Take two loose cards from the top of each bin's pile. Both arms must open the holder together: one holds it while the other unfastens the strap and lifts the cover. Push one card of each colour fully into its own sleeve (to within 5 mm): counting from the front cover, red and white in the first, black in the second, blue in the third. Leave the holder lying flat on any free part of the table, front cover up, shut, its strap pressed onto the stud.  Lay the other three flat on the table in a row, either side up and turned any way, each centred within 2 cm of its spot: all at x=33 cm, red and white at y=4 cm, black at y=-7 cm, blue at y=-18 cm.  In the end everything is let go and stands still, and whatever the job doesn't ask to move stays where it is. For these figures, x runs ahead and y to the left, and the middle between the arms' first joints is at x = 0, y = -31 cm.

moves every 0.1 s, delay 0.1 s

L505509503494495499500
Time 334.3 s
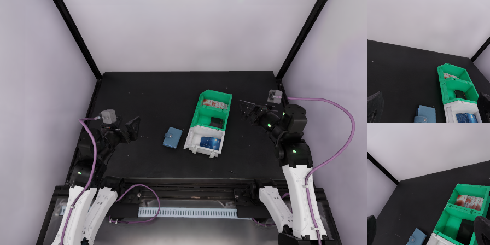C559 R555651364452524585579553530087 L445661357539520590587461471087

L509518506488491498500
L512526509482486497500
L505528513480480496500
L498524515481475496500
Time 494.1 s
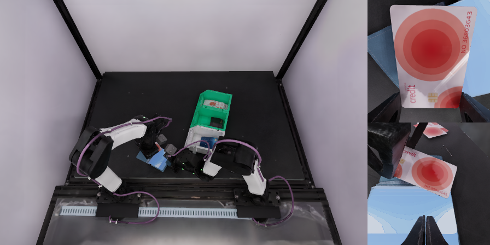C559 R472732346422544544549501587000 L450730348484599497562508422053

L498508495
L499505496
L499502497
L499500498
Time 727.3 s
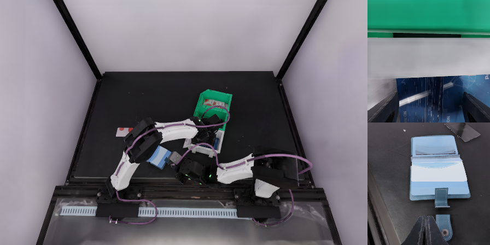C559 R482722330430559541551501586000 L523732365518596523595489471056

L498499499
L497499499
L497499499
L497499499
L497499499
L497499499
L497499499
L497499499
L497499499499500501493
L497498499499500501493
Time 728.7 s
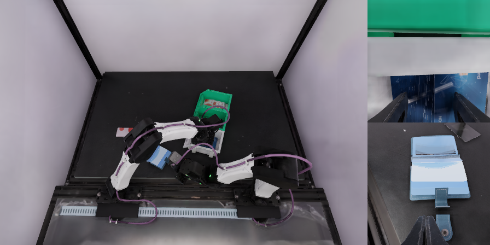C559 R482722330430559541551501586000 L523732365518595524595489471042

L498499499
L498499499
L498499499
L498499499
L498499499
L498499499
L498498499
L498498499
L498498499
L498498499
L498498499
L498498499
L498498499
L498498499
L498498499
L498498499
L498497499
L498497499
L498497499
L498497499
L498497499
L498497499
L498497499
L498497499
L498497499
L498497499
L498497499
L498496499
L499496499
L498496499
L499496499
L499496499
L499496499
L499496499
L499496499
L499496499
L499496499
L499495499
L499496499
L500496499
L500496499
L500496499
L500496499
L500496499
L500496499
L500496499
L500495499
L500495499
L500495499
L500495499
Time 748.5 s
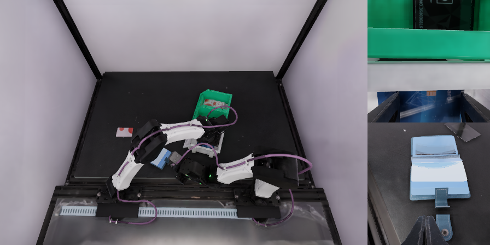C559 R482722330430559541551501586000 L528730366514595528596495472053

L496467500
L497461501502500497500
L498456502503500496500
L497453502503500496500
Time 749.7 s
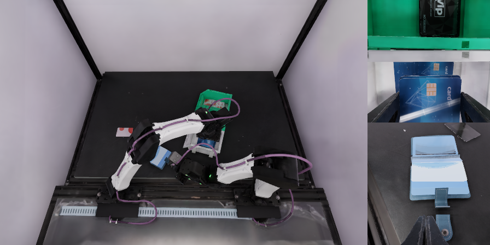C559 R482722330430559541551501586000 L527717365512595527596496471053

L498478502502500496500
L499480502502500496500
L500484502502500497500
L500494502
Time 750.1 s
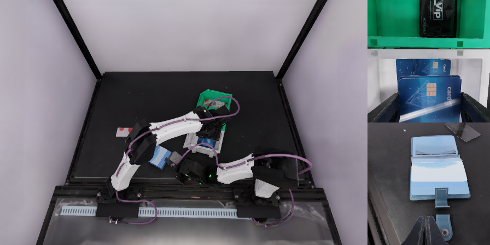C559 R482722330430559541551501586000 L526711365516594529596493471053

L499503502
L499507501
L499507501
L499507501
L499507501
L499506501
L499506501
L499506501
L499506501
L499506501
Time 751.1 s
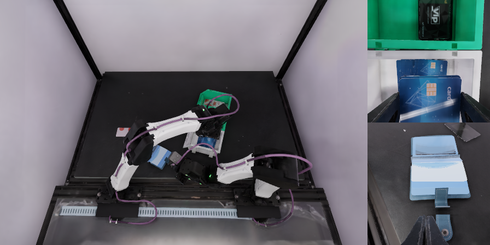C559 R482722330430559541551501586000 L526710366516594530595493471053

L500505501
L500502500
hold
hold
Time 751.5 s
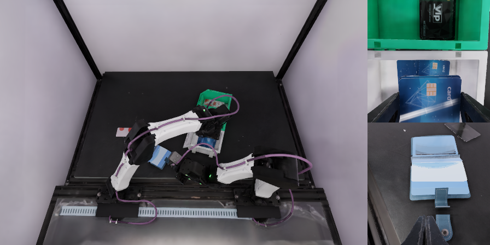C559 R482722330430559541551501586000 L526711366515594529596494471053

hold
L502507500
L503515500
L505522499
L505530499
L505533498
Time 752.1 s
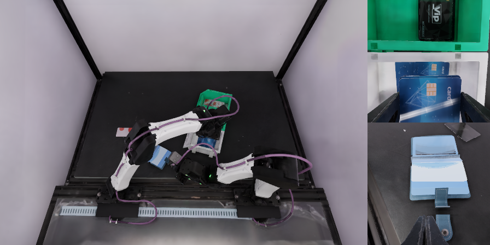C559 R482722330430559541551501586000 L527715366515594529596493471053

L506532498
L507528498
L507525498
L506519497
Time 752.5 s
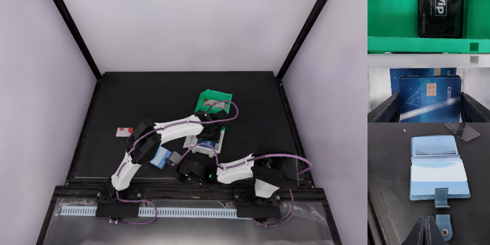C559 R482722330430559541551501586000 L527722366514595529596494471053

L505517496
L505516496
L504516496
L503515496
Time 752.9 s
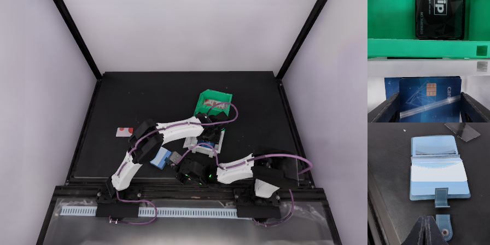C559 R482722330430559541551501586000 L528725367515594529596493471053

L502515495
L502515495
L501515495
L501517495
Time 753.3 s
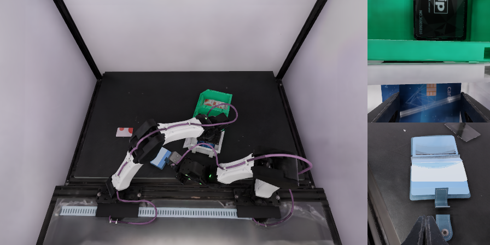C559 R482722330430559541551501586000 L528728367515594529596493471053

L501514495
L501511495
L501509496
L501507495
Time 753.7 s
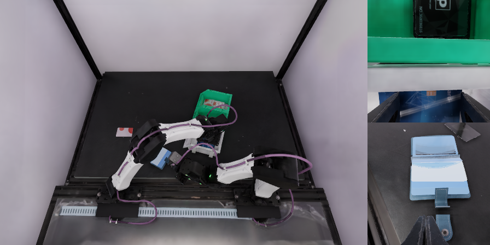C559 R482722330430559541551501586000 L528729367515594529596493471053

L501507495
L501508494
L500507496
L501505496
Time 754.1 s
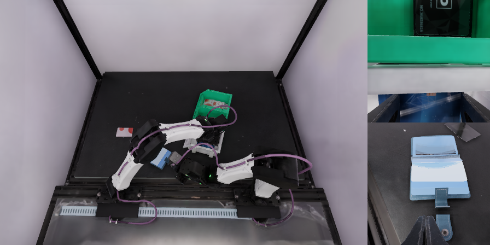C559 R482722330430559541551501586000 L528731367515594529596494471053

L502502497
L502500498
hold
hold
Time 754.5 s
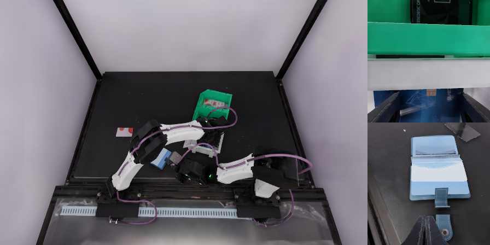C559 R482722330430559541551501586000 L528731366515594529596493471053

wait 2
L499501500
L499502500
L499502500
hold
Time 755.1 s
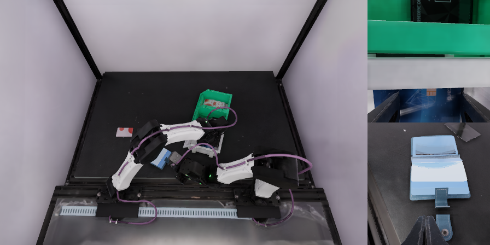C559 R482722330430559541551501586000 L528732366515594529596494472053

hold
hold
L500500501500500500514
L500501501500500500506
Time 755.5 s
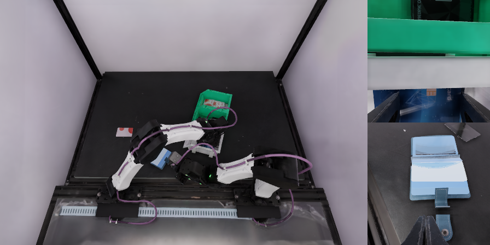C559 R482722330430559541551501586000 L528732366515594529596493472055

hold
hold
hold
hold
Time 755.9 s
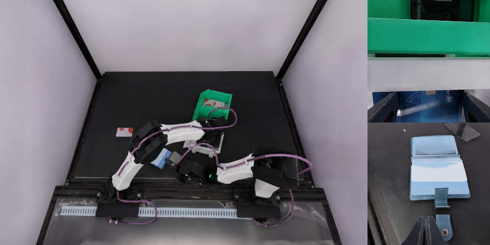C559 R482722330430559541551501586000 L528732366515594529596493472059

hold
hold
hold
hold
hold
hold
hold
hold
hold
hold
L500501500
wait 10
L500500500500500500490
L500500500500500500490
L500500500500500500493
hold
hold
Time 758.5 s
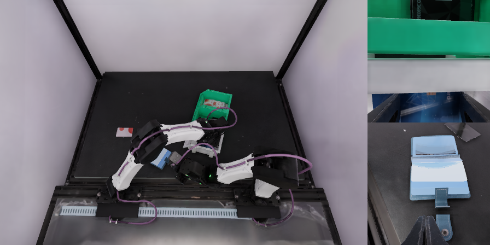C559 R482722330430559541551501586000 L528732366515594530596493472053

hold
L500500499500500500506
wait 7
L500496500
L500491500
L499486500
L499481500
L498476500
L498470500
L499464501
L500459501
L501454501501501497500
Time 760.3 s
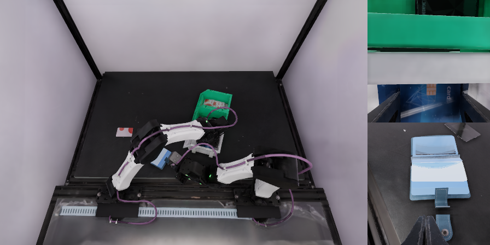C559 R482722330430559541551501586000 L527731365512595529596496472053

L501450501501501496500
L501447501501501496500
L501445500501501495500
L500446500501501495500
